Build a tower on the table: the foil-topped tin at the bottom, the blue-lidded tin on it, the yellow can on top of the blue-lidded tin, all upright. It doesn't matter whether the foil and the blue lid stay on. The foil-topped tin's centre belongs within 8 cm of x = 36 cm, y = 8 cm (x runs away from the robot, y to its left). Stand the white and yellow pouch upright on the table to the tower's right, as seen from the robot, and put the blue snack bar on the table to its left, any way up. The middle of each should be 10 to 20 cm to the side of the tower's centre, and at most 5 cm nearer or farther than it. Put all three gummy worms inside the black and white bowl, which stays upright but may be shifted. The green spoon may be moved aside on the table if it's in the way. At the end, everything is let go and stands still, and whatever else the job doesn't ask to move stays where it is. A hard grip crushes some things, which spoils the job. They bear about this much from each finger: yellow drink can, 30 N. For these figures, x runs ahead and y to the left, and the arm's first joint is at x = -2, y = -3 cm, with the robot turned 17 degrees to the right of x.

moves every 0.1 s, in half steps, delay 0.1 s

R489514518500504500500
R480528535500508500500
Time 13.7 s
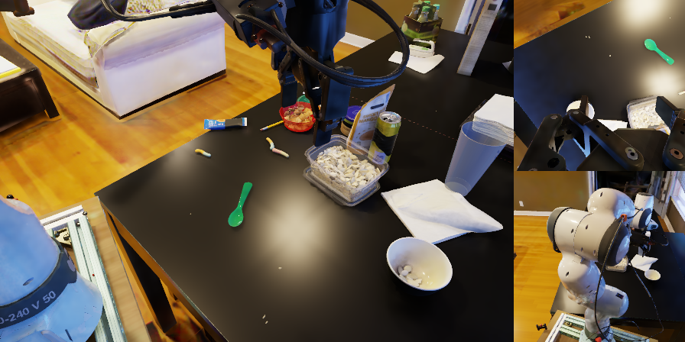C542 R512567347502600503464498593088e401471307

R462552569500512500500
R447572595500518500500
R434590617500520500500
R428598625500524500500
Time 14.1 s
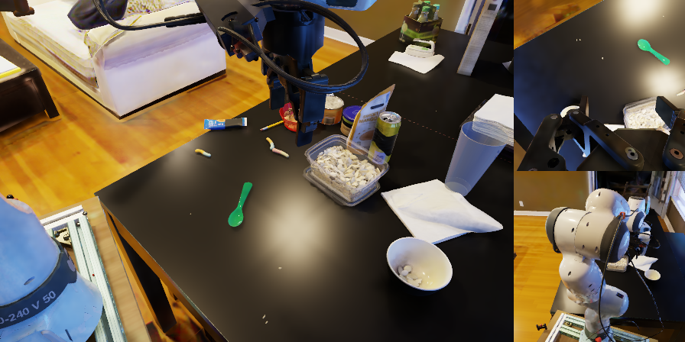C542 R505575359501600502470499595088e402471309

R425602628500526500500
R427602626500528500500
R428602628501528502460
R431604628501530502460
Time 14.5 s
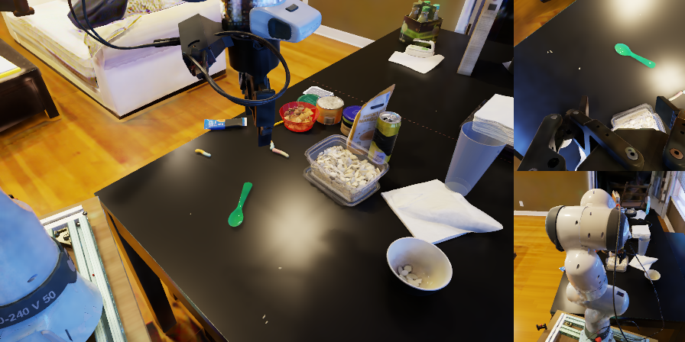C542 R495589376502600501480499598086e406470314

R431604628501532502460
R431606631501534502461
R429606632503534503471
R432604635501534504481
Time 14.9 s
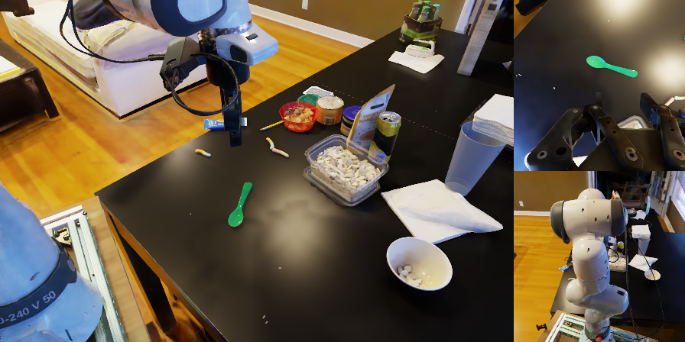C542 R483604395503600501494499600049e416470324

R436604637500532503491
R438606640500530503500
R438608643500530503500
R437610644501528504500
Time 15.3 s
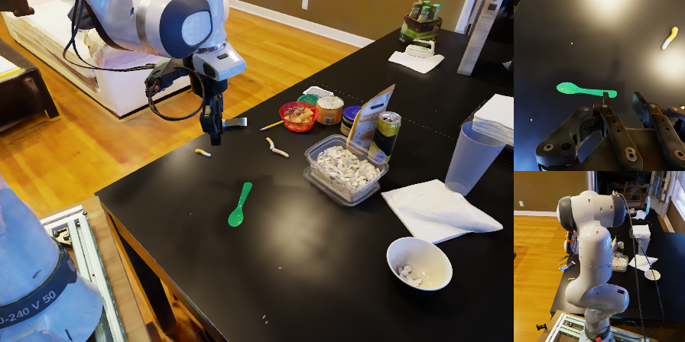C542 R472618413503600501509499600035e429474338

R437610644501526504500
R441610640500526503500
R454600624498524501500
R463590611498522501500
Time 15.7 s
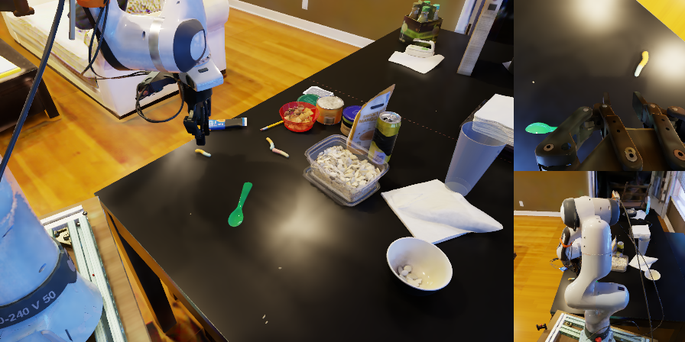C542 R460633433501600501521499598035e439483354

R480568584499516498500
R493548562499512498500
R504528539500508497500
R511512522500506497500
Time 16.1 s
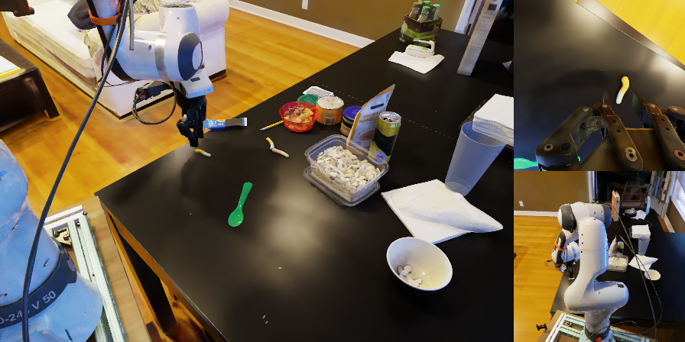C542 R454643444499600500528500596035e442492366

R512504511
R512500505
R510500505
R508500503
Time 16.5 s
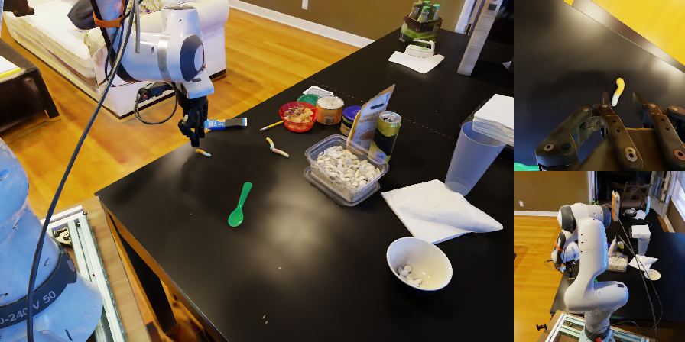C542 R454644446499600501530499595035e443494367

R505500503
hold
hold
hold
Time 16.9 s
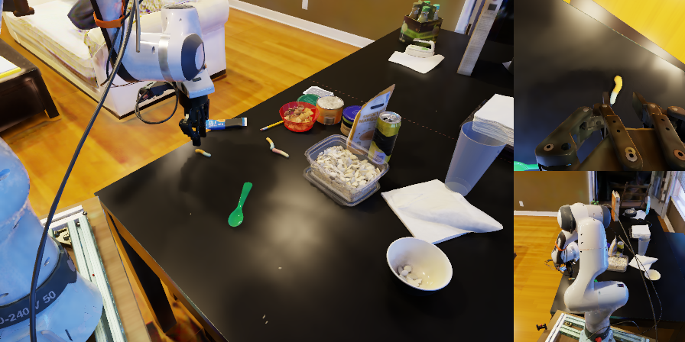C542 R455644446501600501530499595035e442494368

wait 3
R502506499
R502512499
R502514499
R503518500
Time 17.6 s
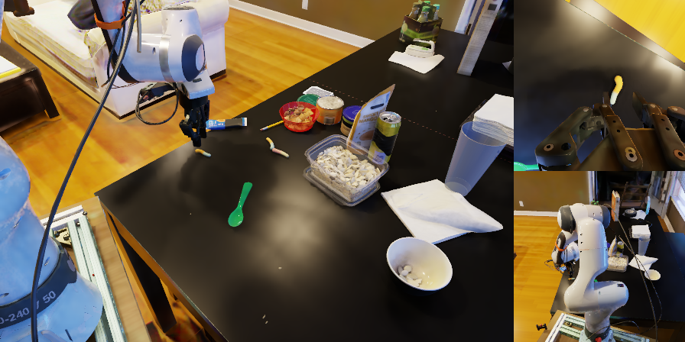C542 R456645446501600500530500595035e443495368

R503518503
R501518504
R501518504
R501520507
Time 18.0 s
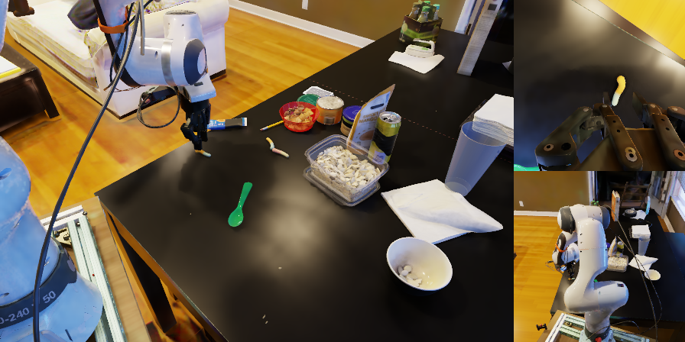C542 R456647446501600499530501595035e443496370

R501518507
R501518507
R501520507
R500518506
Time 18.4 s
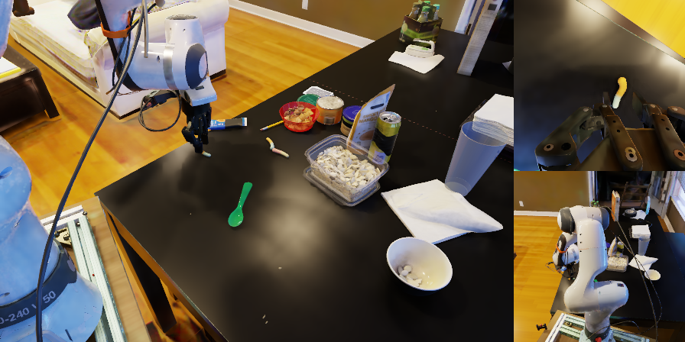C542 R456650446501600499530501595035e444498371

R500518506
R498520507
R498516507
R498514507
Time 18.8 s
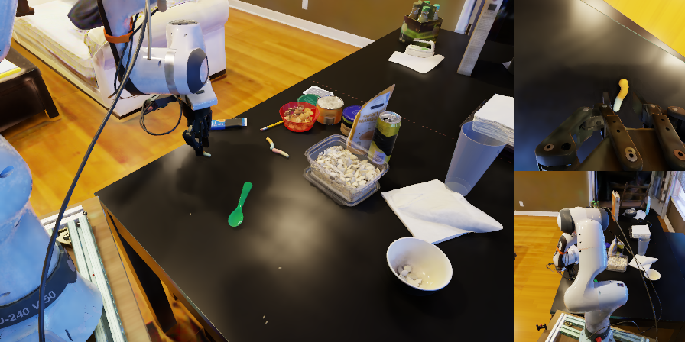C542 R456652446501600499530501595035e444499372

R500514506
R501514507
R500514506
R500514506
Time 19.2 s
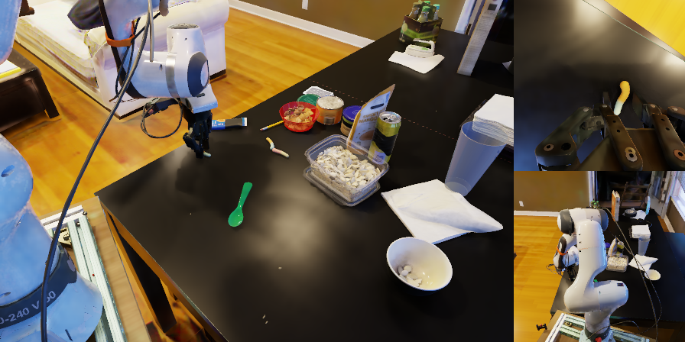C542 R456654446501600499530501595035e444501373

R498514507
R498514507
R498514507
R500516506
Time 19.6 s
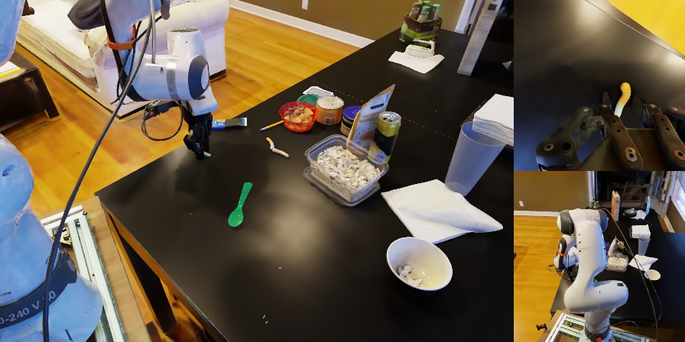C542 R456656446501600499530501595035e445502374

R500500500500500500500
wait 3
R498498501
R497496505503500500500
R495496504503500500465
R497496503503500500465
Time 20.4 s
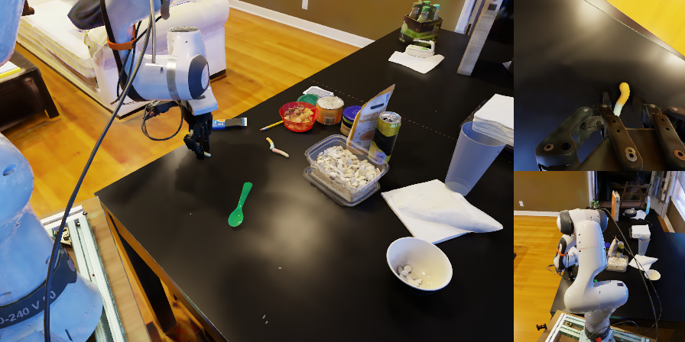C542 R456656446501600499530500595034e444502374

R497496503503500500467
R497496500501500502478
R497496500501500502486
R497496500501500502488
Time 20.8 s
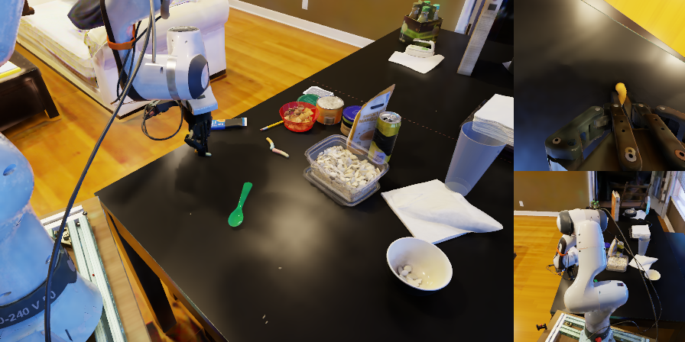C542 R456656447501600499530500595012e444502374

R497496500501500502488
R497496500501500502488
R497498500
R497498500
R497496500
R497498500
R497498500
R497498497
R497498497
R497498497
hold
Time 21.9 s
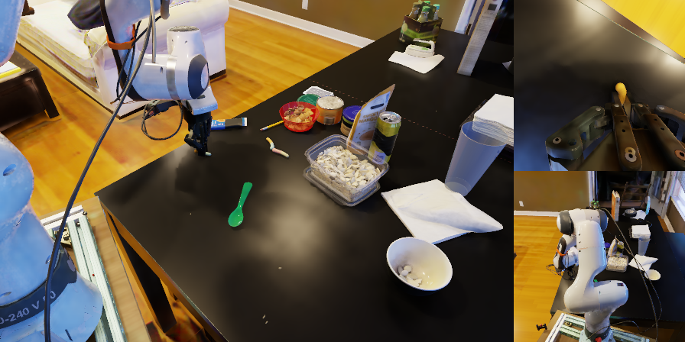C542 R456656447501600500531500595011e444502374

hold
hold
hold
hold
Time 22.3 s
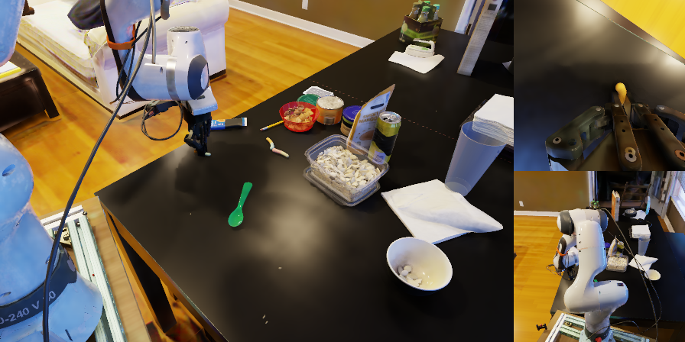C542 R456656447500600500530500595011e445502374

hold
R502472499
R504448499
R528416487
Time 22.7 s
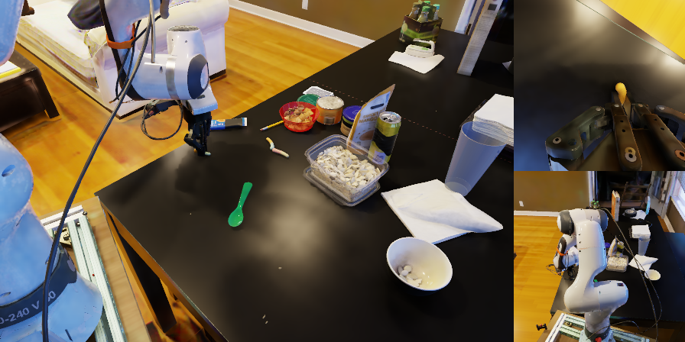C542 R456654447500600501530499595011e444500373

R553392470
R588380448
R610380435
R623384426
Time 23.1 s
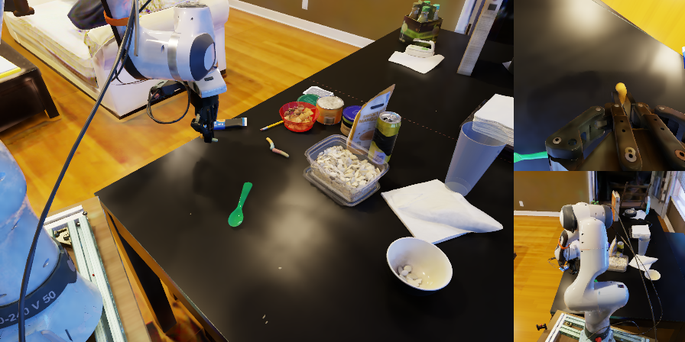C542 R465640445500600502530498595011e444492365

R624392423
R621400420
R618408420
R620420415
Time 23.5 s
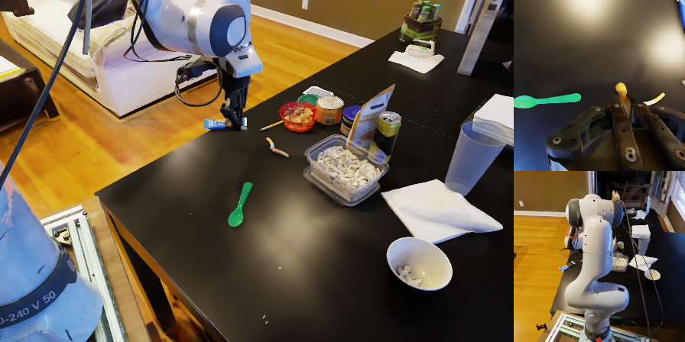C542 R486624434501600502530498595011e445484352

R622428411
R625442406
R629450402
R632462399
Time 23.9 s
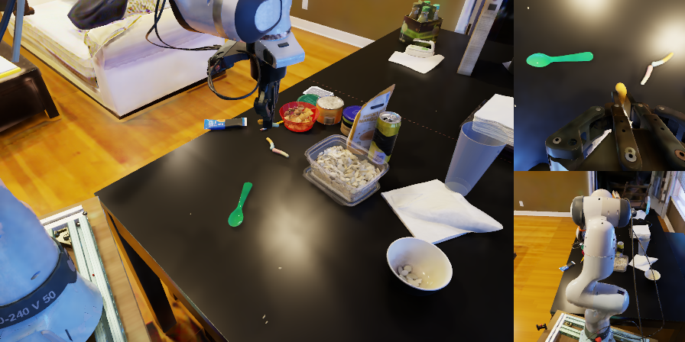C542 R505614420501600502530498595011e445480343

R634470398
R634482395
R633490394
R633496394
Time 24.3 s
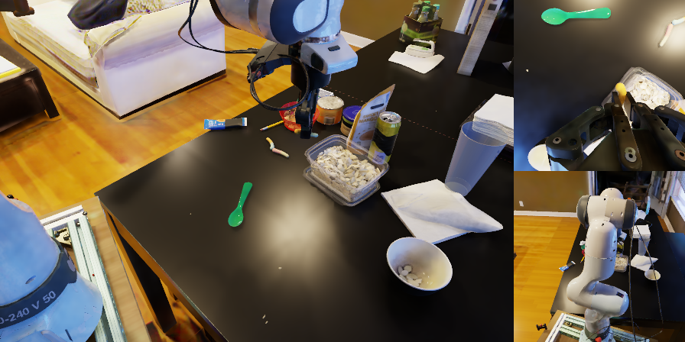C542 R525609402502600502530498595011e447479338

R635502397
R638510397
R640514396
R637524393
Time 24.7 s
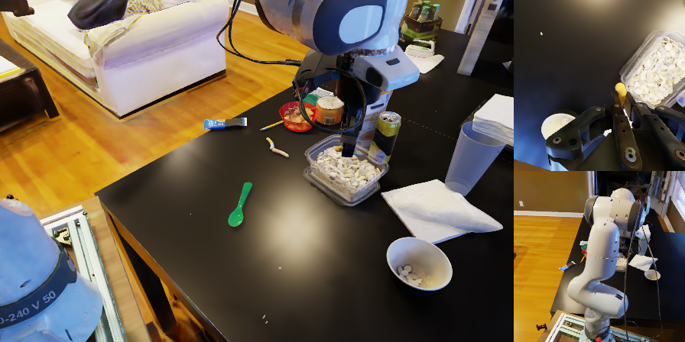C542 R545608382503600501530498595011e454481333

R633530388
R608552383
R584572377
R543588394
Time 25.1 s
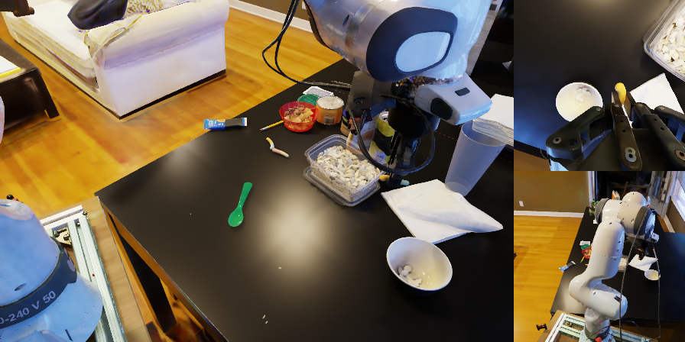C542 R559611364502600501530498595011e461485330

R517594412
R526578432
R539558440
R552552453
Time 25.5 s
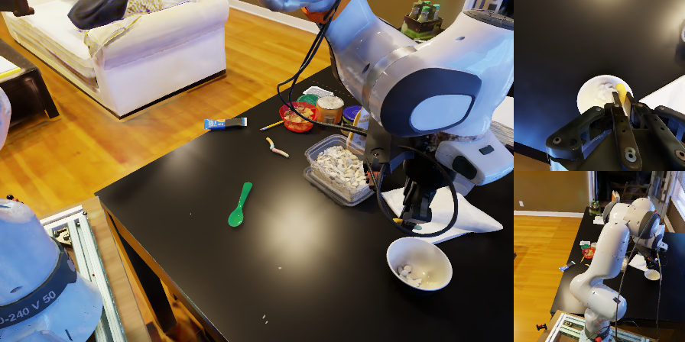C542 R562622350500600501530499595011e467489327

R558552460
R551566477
R543578489
R534586497
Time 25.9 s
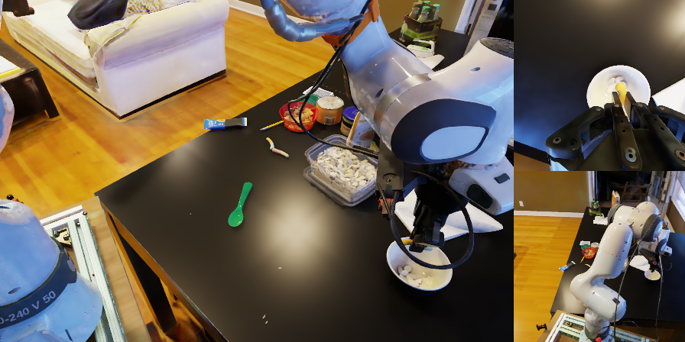C542 R565628343500600501530499595011e471493326

R530588501
R528588499
R528586499
R526576499
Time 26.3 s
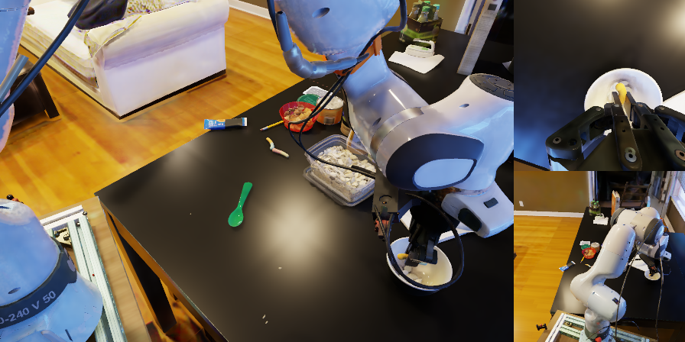C542 R566639343500600501530499595011e477499326

R526568499
R526548499
R526532499
R526520499
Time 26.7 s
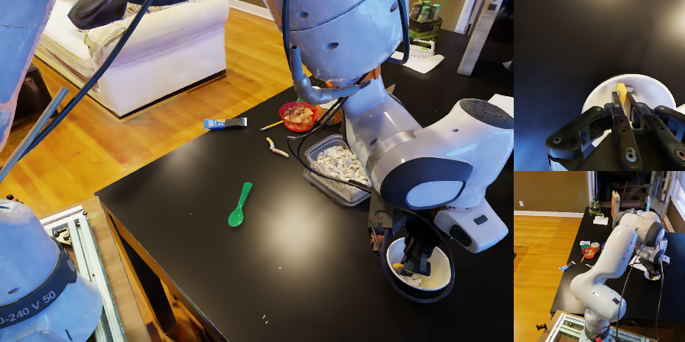C542 R566646344500600502530499595011e480503327

R524516498
R519514497
R510514499
R504510502
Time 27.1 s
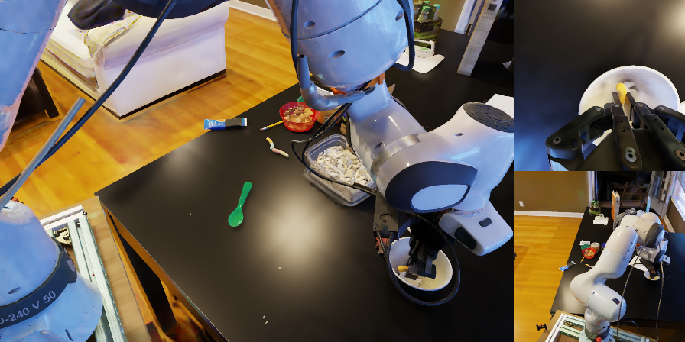C542 R569648343501600501530499595011e482505327

R501504502
hold
R497496497
R496496498
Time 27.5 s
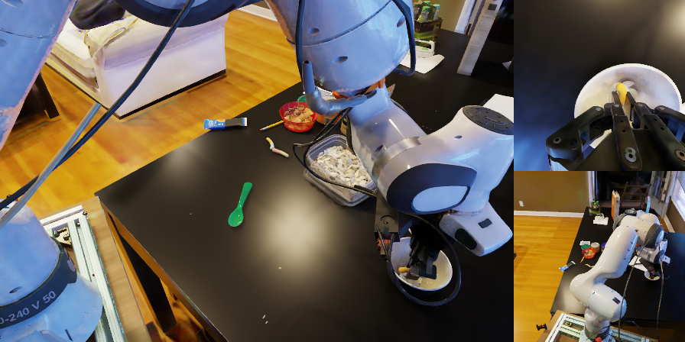C542 R570649344501600500530500596011e482507328

R496496498
R494496500
R494496500
R494496500
R494496500
R494496500
R494496500
R494496500
R494496500
R494496500
R494496500
R497496500
